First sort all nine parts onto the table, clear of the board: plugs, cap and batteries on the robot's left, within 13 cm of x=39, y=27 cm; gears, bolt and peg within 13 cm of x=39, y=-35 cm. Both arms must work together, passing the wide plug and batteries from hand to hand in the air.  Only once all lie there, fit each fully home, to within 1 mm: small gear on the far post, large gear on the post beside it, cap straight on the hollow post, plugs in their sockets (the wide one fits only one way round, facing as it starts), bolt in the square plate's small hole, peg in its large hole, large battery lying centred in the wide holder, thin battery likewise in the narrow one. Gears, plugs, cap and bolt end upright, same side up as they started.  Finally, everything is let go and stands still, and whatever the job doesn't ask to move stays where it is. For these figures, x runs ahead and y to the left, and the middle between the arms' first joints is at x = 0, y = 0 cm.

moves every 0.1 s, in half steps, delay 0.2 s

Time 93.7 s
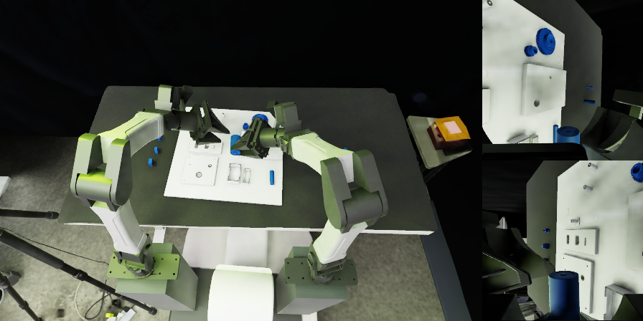C558 R494688377421549536552586497029 L485685387579554530556417499052

L505492494
L502498496
hold
hold
hold
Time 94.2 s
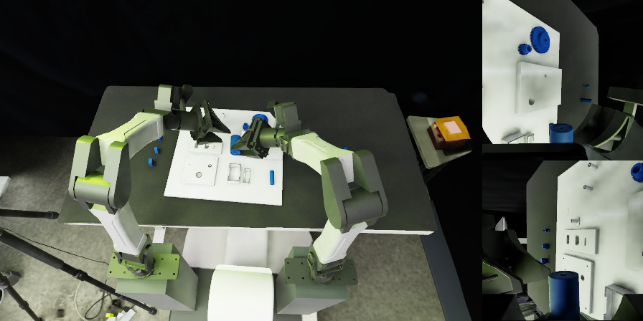C558 R494688377421549536552586497029 L486683386580552530555417498052

hold
L504502500
L508504501
L516510499
L520516500
L514518499
L512522501496496502500
L510524505496494504500
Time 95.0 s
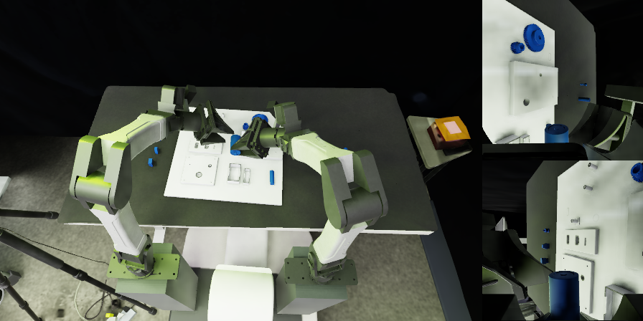C558 R494688377421549536552586497029 L490683385581550529554416495052

L511526507496494504500
L507524509496494504500
L505528509495494506500
L505532509493494505500
L505532507493494505500
